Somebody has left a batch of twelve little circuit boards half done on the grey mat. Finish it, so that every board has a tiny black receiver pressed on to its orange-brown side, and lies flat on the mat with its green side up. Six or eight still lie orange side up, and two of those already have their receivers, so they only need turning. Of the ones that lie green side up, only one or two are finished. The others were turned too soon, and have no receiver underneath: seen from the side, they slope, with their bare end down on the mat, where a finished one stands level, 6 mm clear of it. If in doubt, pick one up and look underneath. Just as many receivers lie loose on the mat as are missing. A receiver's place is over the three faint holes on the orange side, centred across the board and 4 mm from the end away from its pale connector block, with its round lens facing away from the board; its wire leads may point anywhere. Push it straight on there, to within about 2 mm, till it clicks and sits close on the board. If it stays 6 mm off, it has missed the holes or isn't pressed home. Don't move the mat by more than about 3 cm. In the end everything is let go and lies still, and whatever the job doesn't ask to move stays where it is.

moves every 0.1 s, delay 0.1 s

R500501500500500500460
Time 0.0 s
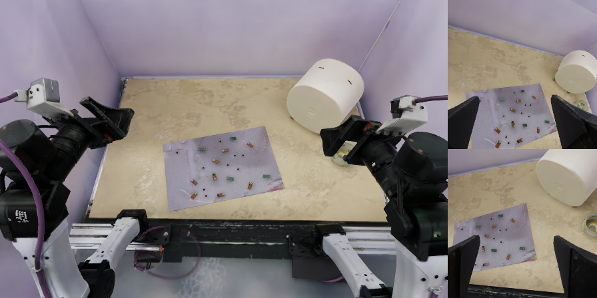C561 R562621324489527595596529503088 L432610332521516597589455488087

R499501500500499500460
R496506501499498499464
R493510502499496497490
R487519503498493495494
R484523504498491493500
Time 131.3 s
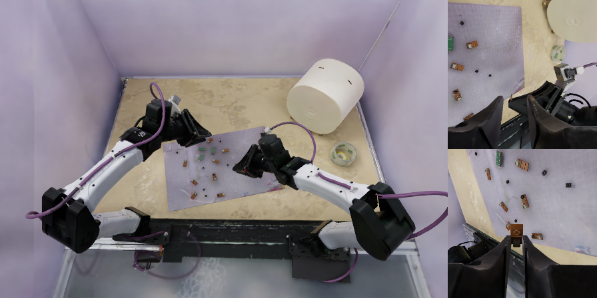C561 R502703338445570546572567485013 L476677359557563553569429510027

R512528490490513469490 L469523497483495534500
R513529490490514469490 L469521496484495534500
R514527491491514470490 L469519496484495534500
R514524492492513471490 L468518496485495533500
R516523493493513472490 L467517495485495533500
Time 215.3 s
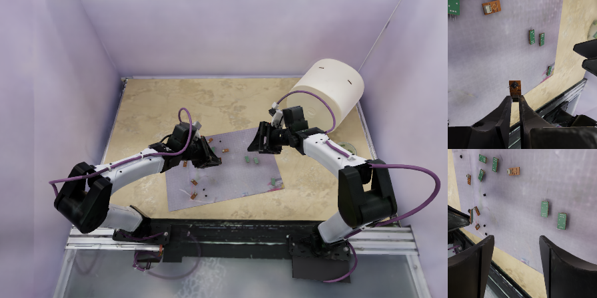C561 R519700358431562537570569516054 L488704348567565536567427508007

R485469496500500536500 L521456508513513462493
R485467497501499536500 L520457507513513463493
R486465497501499536500 L518462505512513464493
R487463498502499535500 L516462502512513464493
R488466499501499534500 L514459501513512466493
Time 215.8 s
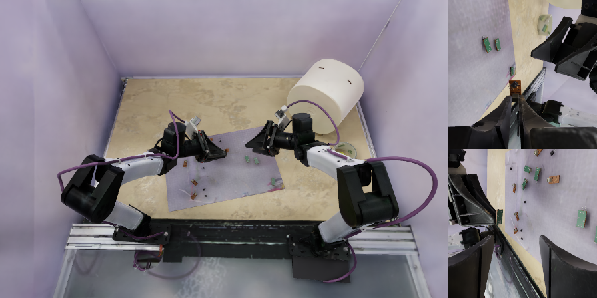C561 R514693358414532541540590514054 L494697352587535534537407501007

R490472498500499532500 L513457500514511467493
R491477497499499528500 L511457498514510471493
R492477496501499525500 L508459496514509474493
R491477495502499520500 L505465493513508480493
R491481495502498516500 L504468492512507484493
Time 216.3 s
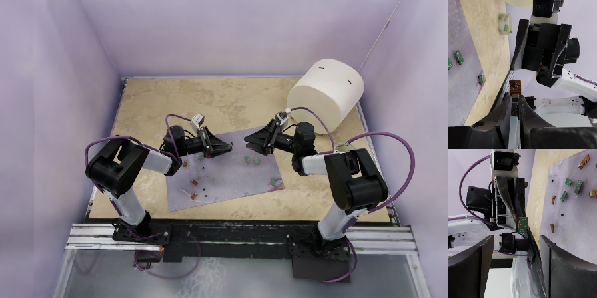C561 R511687360410505543511599513054 L499691356595507530509400496007

R490487494501498511500 L502472491511506488493
R490493495500499508500 L502477491510505491493
R490498496499500505500 L501481492509504494493
R489501498499500503500 L500484492509504495493
R490503500 L500486493508504496493
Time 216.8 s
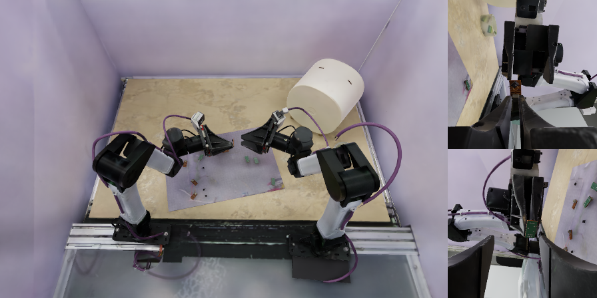C561 R507683358409495541502599516054 L499688356595500530502400493007

R490504501 L500487493508504496493
R493503503 L500489493507504497493
R493502503 L500492495505503498493
R493502504 L500495497503501499493
R492502505 L500498499
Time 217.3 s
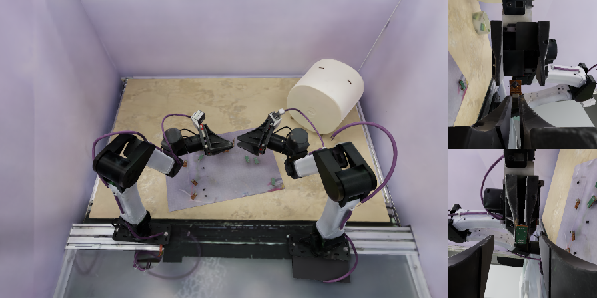C561 R504683358409495540502599515054 L499685354596495526498401487007

R492502505
R494502505
R495502504
R497503504
R497503504
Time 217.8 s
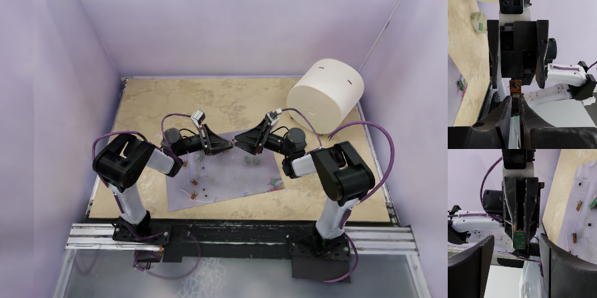C561 R502683358409495540501599515054 L499684354596494526498401486007

R498503504
R498503503
R499502502
hold
hold
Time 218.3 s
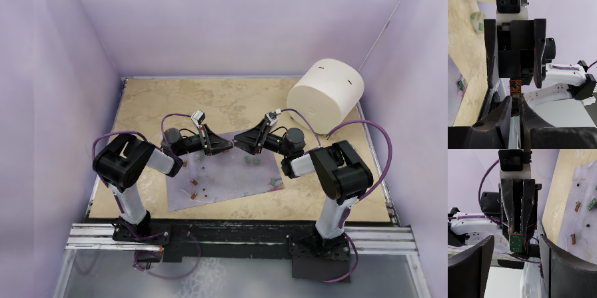C561 R502684359409496541502599514054 L499684354596494526498401486007

hold
hold
R500499500501500500460
R500499500501500500460
R500499500500500500460
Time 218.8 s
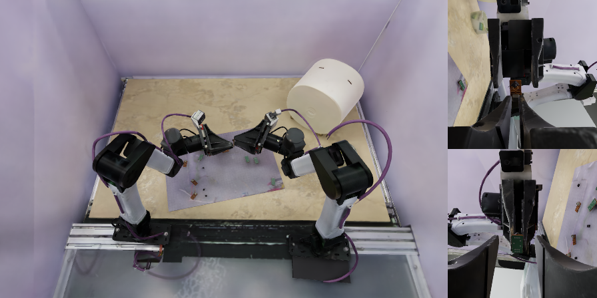C561 R502684359409495541501599514016 L499685354596494526498401486007

R500499500500500500484
R500499500501500500489
R500499500501500500489
R500499500500500500489
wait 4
L500500500500500500521
L500500500500500500521
L500500500500500500519
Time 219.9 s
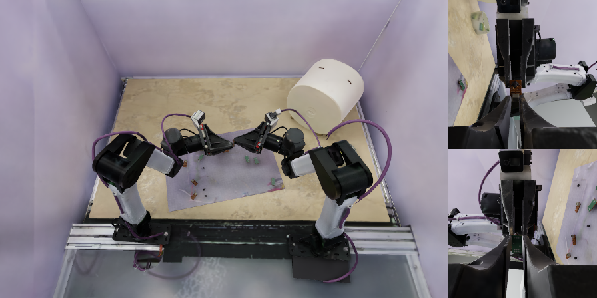C561 R502684359409495541501599514013 L499685354596495526498401486025

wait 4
L499499500
R501500499
R504500499 L496499500501501500507
R506501499500500499490 L493499500501501500507
R511503498500500496490 L489501500502502502505
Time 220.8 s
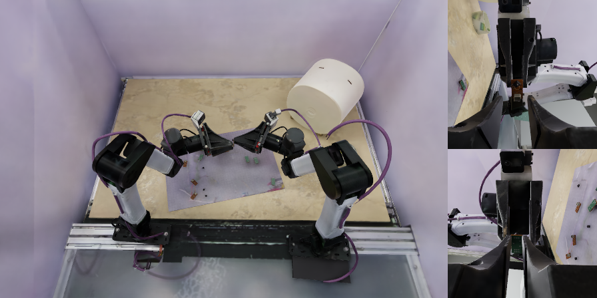C561 R502684359409495541501599514013 L499685354596495526498401486033

R514505496501499494490 L485503500503503504500
R519509495501499489490 L481506501505504509500
R521513492501498485490 L480510500505506512500
R519521489500497479490 L481515498506509517500
R518528487499496475490 L483519498507511520500
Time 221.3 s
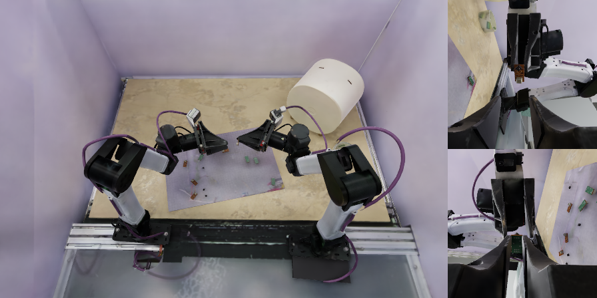C561 R507683359410503543512598517013 L493685354597502523506402480033

R516534487498496471490 L485522499508513524500
R515536489498496469490 L485523498509514525500
R516537489498496468490 L484526495508515526500
R517539488498497467490 L483530492507515527500
R517540486498497467490 L482531490506515527500
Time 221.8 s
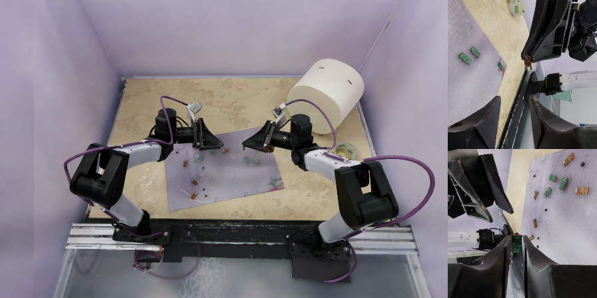C561 R511691358415532541542589519013 L490690356596526513529412463033

R517540485498497467490 L481530489506514527500
R517537484499497467490 L480529491507513527500
R517534485499496467490 L480530491507513528500
R518531486500497467490 L481531491506513528500
R519529488500497467490 L482532491506513528500
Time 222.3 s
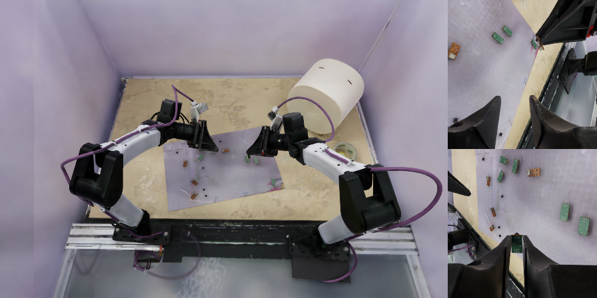C561 R515701355431561539571568520013 L484696355585552507547430446033

R519530489500497467490 L483534491505513529500
R520530489500498467490 L482533492505513529500
R519532490500498468490 L482531494506512528500
R519535490499499468490 L482529495507512528500
R518537491497499469490 L481529496507512528500
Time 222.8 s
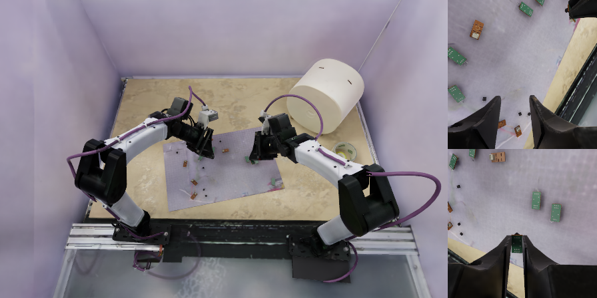C561 R518708352454580540589538525013 L479704353565576504556455431033

R518536492497499470490 L482528498507511527500
R516533494497499474490 L484528500507511526500
R515530494497500476490 L484528500507510526500
R514527494497500480490 L487528501506509524500
R512524495497500483490 L489528501506508523500
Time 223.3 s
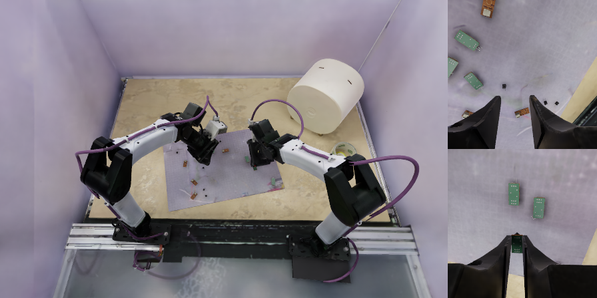C561 R520718350477590538596513526013 L475713351541591507555481419033

R511520495496500487490 L491527502505507520500
R510517496496500490490 L493526502504505518500
R509513496496500492490 L494520502502503513500
R508511495496500494490 L495519503501502510500
R507510494496499495490 L496518502500502508500
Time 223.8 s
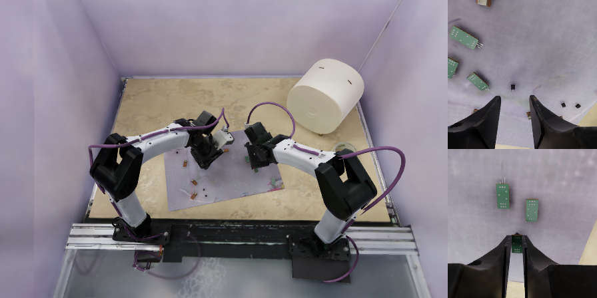C561 R521721350485591538597506526013 L473719351525596511550497414033

R506510494496499495490 L497518501500502507500
R505510495496499496490 L498519499498502507500
R505511495496499496490 L498519497497501507500
R504509495497499496490 L496519497496500506500
R504506496498499497490 L496517497496500505500
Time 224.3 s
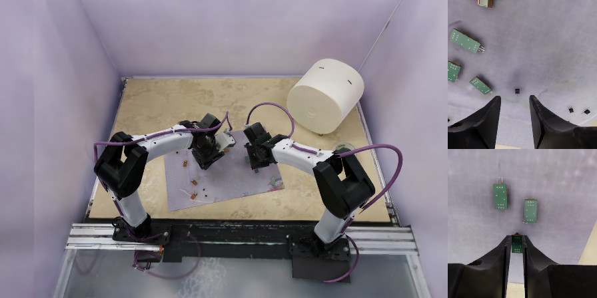C561 R521723350486592537597505526013 L473722352520597513549502413033

R504505496498499497490 L497514497496500504500
R504505496498500498490 L498513497496500503500
R504505496498500498490 L498513496496500503500
R504505496498500498490 L498512496496500503500
R503505497498500498490 L498512496496500503500
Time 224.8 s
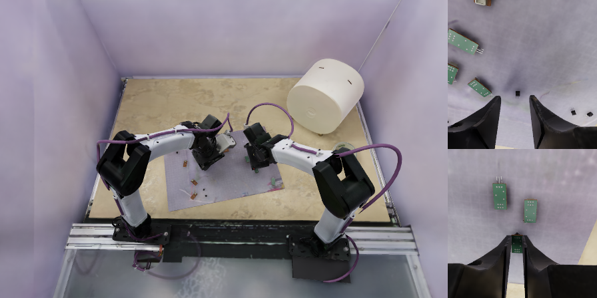C561 R522723350486592537596504526013 L473723352519597513549502413033

R503504497 L498512496496500503500
R502503498 L498512496496500503485
L498510496496500502485
L499505498498500501489
hold
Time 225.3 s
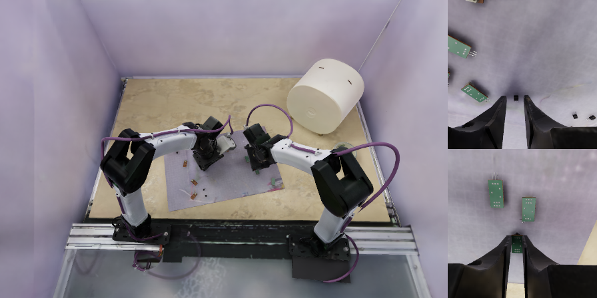C561 R522724349488593535596503526013 L472726351516598510548501413019

hold
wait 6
R500500500500500500514 L500499500500500500495
R500500500500500500514 L500499499500500500495
R500500500500500500513 L500499500500500500495
L500499500500500500495
